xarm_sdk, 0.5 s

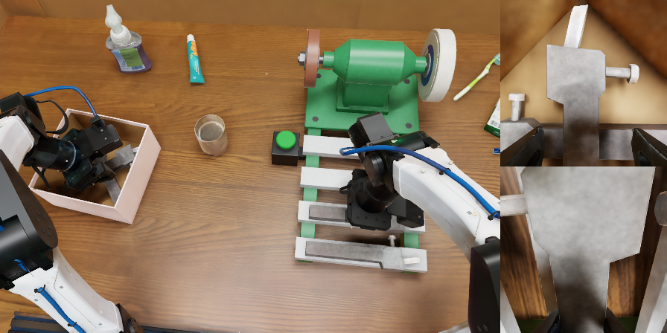R 259 -140 64, -1 13 -99, -100 6 2, 24. L 356 368 55, 25 -35 -90, -84 -54 -2, 54. Camera -4 2 846, 42 7 -91, 5 -100 -6
right.set_servo_cartesian([258.9, -139.5, 63.6, 178.7, 7.4, -93.9])
right.set_gripper_position(223)
left.set_servo_cartesian([355.6, 368.3, 54.9, -178.7, -25.6, -57.7])
left.set_gripper_position(496)

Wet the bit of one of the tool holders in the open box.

right.set_servo_cartesian([259.5, -138.9, 63.1, 178.4, 7.5, -94.0])
right.set_gripper_position(496)
left.set_servo_cartesian([358.5, 369.9, 37.8, -180.3, -24.7, -57.0])
left.set_gripper_position(504)
